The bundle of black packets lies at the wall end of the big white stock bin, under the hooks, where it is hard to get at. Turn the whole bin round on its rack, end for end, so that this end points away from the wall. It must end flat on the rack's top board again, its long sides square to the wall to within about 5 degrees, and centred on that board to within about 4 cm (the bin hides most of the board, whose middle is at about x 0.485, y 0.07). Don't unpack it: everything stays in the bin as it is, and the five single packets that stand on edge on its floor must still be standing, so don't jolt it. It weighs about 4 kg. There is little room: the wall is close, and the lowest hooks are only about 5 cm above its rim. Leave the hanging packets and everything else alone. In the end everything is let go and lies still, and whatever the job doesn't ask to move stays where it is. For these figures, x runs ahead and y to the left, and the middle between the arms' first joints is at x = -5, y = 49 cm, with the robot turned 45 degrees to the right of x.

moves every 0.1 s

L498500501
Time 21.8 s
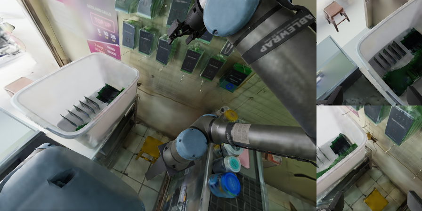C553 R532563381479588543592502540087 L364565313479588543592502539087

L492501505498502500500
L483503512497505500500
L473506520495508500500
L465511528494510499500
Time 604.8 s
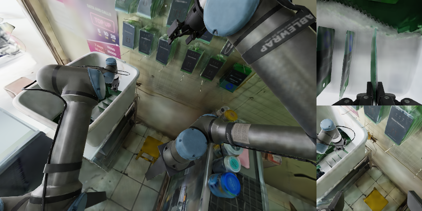C553 R532563381480588543592502540087 L441722438501600500528500596009

L501515500500509500492
L500516501500510501492
L500516501500510501492
L500512500500508500492
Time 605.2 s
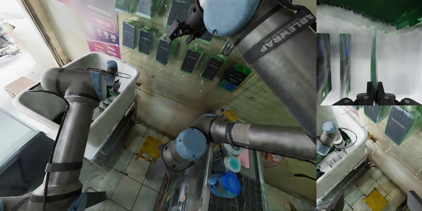C553 R532563381480588543592502540087 L441728438500600499539501592009

L500512500500504500492
L500513500
L499516501
L500515500
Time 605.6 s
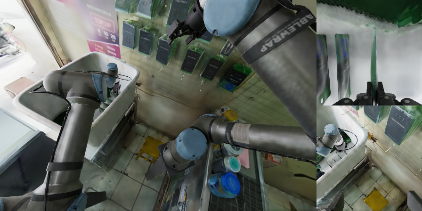C553 R532563381480588543592502540087 L441733438500600499541501591009

L500514501
L500512500
L500511501
L500509500
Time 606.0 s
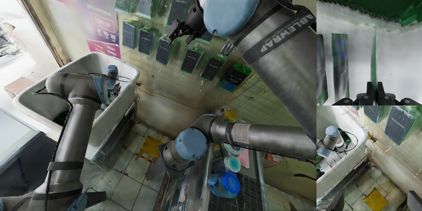C553 R532563381480588543592502540087 L441737438500600499541501591009

L499509501
L499508501
L499508501
L499506500
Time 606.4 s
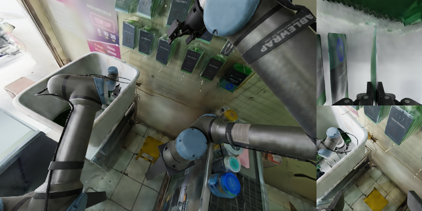C553 R532563381480588543592502540087 L441740438500600499541501591009

L499505501
L499505501
L499506501
L499505500
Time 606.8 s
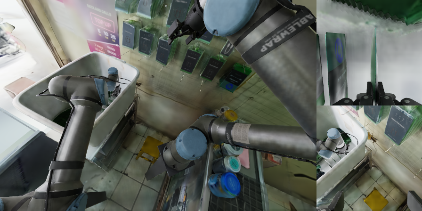C553 R532563381480588543592502540087 L441742438500600499541501591009

L499504501
L499503501
L499503500
hold
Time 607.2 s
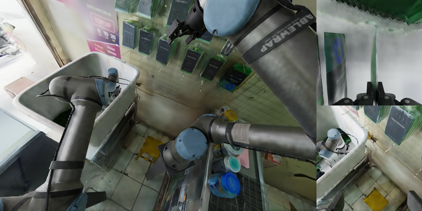C553 R532563381480588543592502540087 L441743438500600499541501591009

L499502501
L499502500
L499503501
L499502501
L499503501
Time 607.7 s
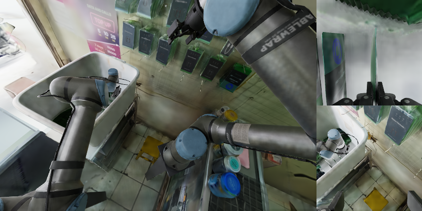C553 R532563381480588543592502540087 L441744438500600499541501591009

L499503500
L499503501
L499502501
L499502501
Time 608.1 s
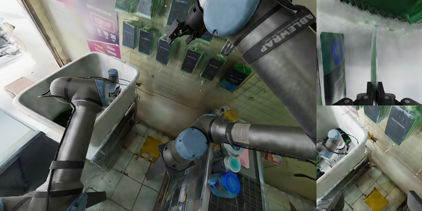C553 R532563381480588543592502540087 L441745438500600499541501591009

L499502501
L499502500
L499501501
hold
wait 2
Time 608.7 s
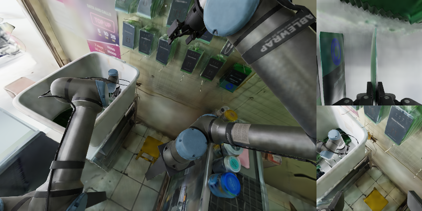C553 R532563381480588543592502540087 L441746437500600499541501591009

L499500501500500500514
hold
hold
L500500499500500500494
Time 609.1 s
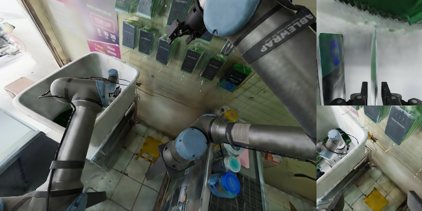C553 R532563381480588543592502540087 L441746438500600499541501591022

L500500499500500500490
L500500500500500500491
L500498501
hold
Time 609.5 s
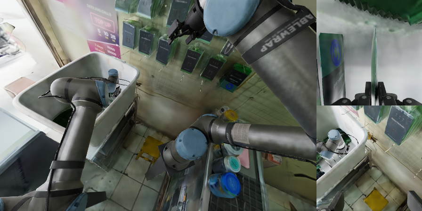C553 R532563381480588543592502540087 L441746438500600499541501591012

hold
hold
hold
hold
hold
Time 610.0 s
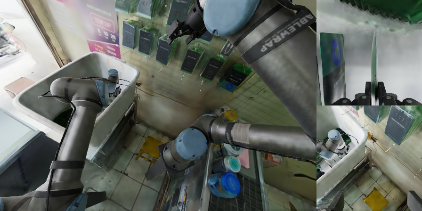C553 R532563381480588543592502540087 L441746438500600499541501591012

L500500500500500500505
L500500500500500500505
L500500500500500500505
hold
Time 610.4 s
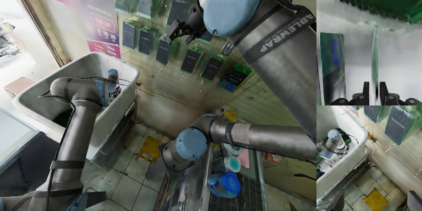C553 R532563381480588543592502540087 L441746438500600499541501591018

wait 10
L500500500500500500506
L500499500500500500506
L500496500500500500505
L500493500
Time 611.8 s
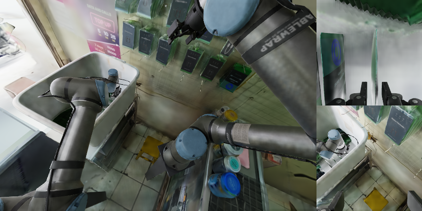C553 R532563381480588543592502540087 L441745438500600500541501591024

L500488500
L500486500
L500484500
L500484500500496500500
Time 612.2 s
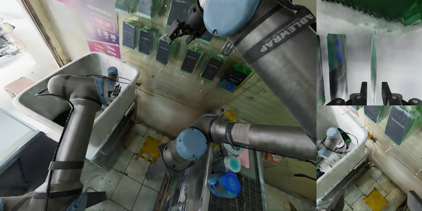C553 R532563381480588543592502540087 L441740438500600500541500591024

L500483499500492500500
L500484499500489500500
L499484499500489500500
L499484500500489499500
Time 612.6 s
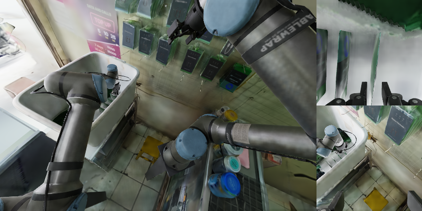C553 R532563381480588543592502540087 L441734438500600500529500596024

L499484500500489499500
L499484500500489500500
L498485499500489500500
L497484500499489500500
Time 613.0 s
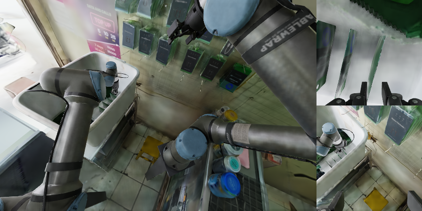C553 R532563381480588543592502540087 L440728438500600500515500599024

L496485500499489500500
L496484500500489500500
L495484500501489500500
L494485500500489500500
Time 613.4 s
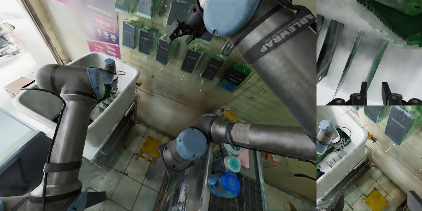C553 R532563381480588543592502540087 L438722438500600500502500600024

L494485500500489500500
L493486500499489500500
L492486500500489500500
L491487500500489500500
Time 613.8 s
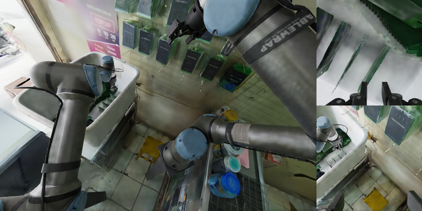C553 R532563381480588543592502540087 L435717438500600499488501599024

L490486500500489500500
L490487500500489500500
L489489499500489500500
L488490500500489500500
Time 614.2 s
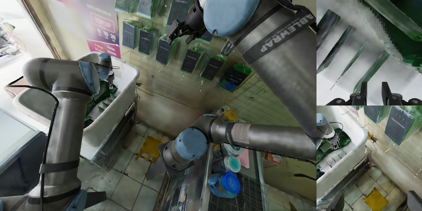C553 R532563381480588543592502540087 L431713438500600500474500597024

L487491500500489500500
L487491500500489499500
L486491500500489499500
L486493500500489500500
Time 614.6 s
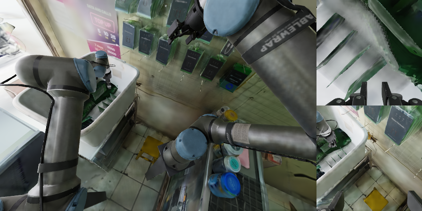C553 R532563381480588543592502540087 L426709438500600500461500592024

L486494500500489500500
L486494500500489500500
L484495501500489500500
L485496500500489500500
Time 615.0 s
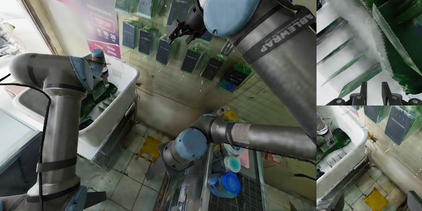C553 R532563381480588543592502540087 L421707438500600500448500586024

L484497500500488500500
L484497500500489500500
L484499501500489500500
L484500502500489500500
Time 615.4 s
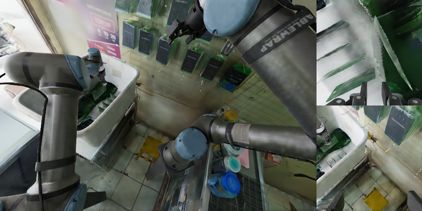C553 R532563381480588543592502540087 L415706438500600500437500577024

L484500502500488500500
L484501502500489500500
L485506501499489500500
L486508502499490500500
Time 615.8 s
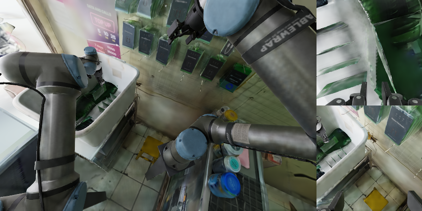C553 R532563381480588543592502540087 L409706439500600500426500567024

L487509501499490500500
L489508500500491500500
L490508500500492500500
L492509501500493500500
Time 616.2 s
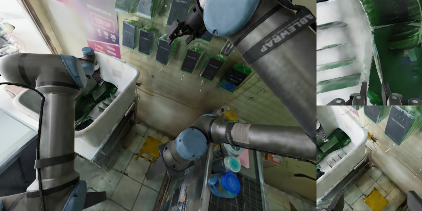C553 R532563381480588543592502540087 L405708440500600500419500559024

L494511500499494500500
L495510501499494500500
L496510500499495500500
L496509500500495499500
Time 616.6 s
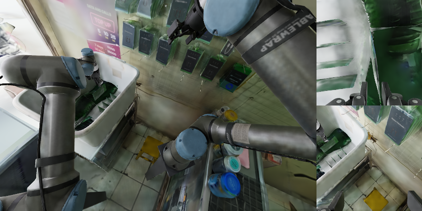C553 R532563381480588543592502540087 L403710441500600500415500553024

L497509500500496499500
L497508500500496500500
L498509499499496500500
L498506500499497500500
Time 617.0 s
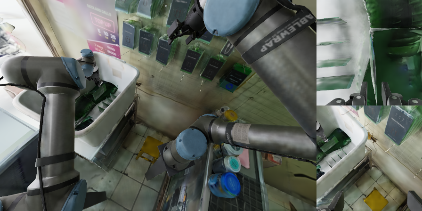C553 R532563381480588543592502540087 L402712441500600500413500549024

L499507500499497500500
L500507499
L500507499500497500500
L500506500
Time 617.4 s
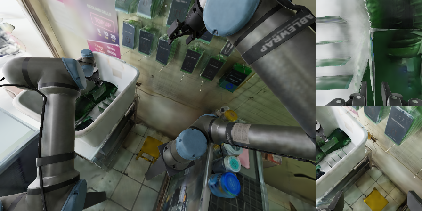C553 R532563381480588543592502540087 L402713441500600500411500546024

L500506499500498499500
L500507498499498499500
L501507498
L501507499499498500500
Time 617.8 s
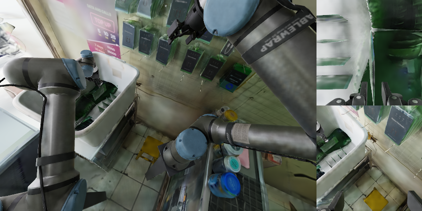C553 R532563381480588543592502540087 L401714441500600500410500544024

L501506499
L500506499500498500500
L501506499500498500500
L501506499
